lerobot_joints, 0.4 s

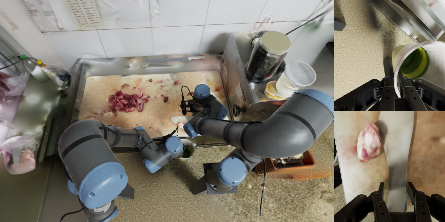R joints -54 -90 -142 -38 90 -54, 355 -234 15, 0 0 -100, 100 0 0, 45. L joints -146 -109 -135 -19 91 -97, 144 -112 -39, 9 -10 -99, 64 -75 13, 8. Camera -125 -44 1058, 46 -2 -89, -5 -100 -1
{"right_j1.pos": -53.6, "right_j2.pos": -90.3, "right_j3.pos": -141.6, "right_j4.pos": -38.2, "right_j5.pos": 90.3, "right_j6.pos": -54.1, "right_grip.pos": 51, "left_j1.pos": -146.0, "left_j2.pos": -109.4, "left_j3.pos": -134.7, "left_j4.pos": -18.7, "left_j5.pos": 90.9, "left_j6.pos": -97.0, "left_grip.pos": 9}

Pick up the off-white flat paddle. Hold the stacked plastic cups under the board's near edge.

{"right_j1.pos": -53.1, "right_j2.pos": -89.7, "right_j3.pos": -142.2, "right_j4.pos": -38.4, "right_j5.pos": 90.3, "right_j6.pos": -53.6, "right_grip.pos": 6, "left_j1.pos": -145.6, "left_j2.pos": -110.3, "left_j3.pos": -134.2, "left_j4.pos": -18.3, "left_j5.pos": 90.9, "left_j6.pos": -96.6, "left_grip.pos": 0}
